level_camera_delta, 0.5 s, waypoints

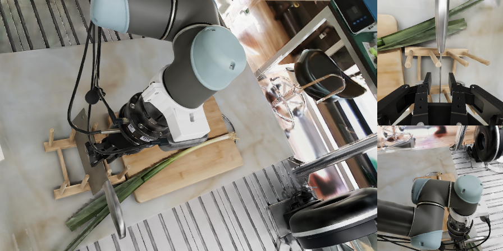R 86 663 230, -24 97 -11, -87 -26 -41, 33. Camera 759, 36 83 43, 92 -40 0

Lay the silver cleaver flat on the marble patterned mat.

R498504501501500500467
